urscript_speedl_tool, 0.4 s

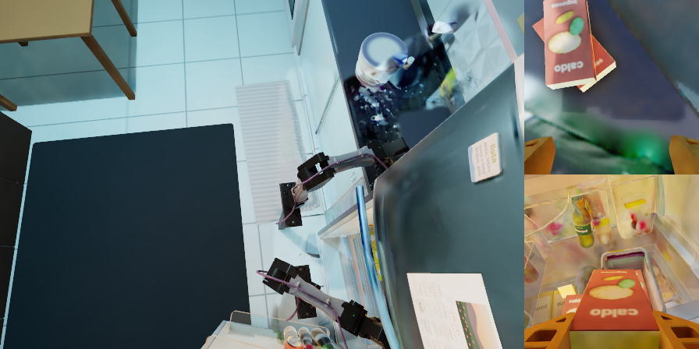R 480 1070 -172, 93 36 -4, -9 13 -99, 41. L 539 1150 374, 60 77 -22, -42 7 -90, 70. Camera 1248, 0 95 31, 100 0 0

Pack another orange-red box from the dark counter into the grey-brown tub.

speedl(in_tool([-0.130, 0.031, 0.116, -0.02, 0.16, -0.36]), a=5) # right
rq_move(169) # right
speedl(in_tool([0.088, -0.044, 0.080, -0.06, -0.02, -0.17]), a=5) # left
rq_move(62) # left
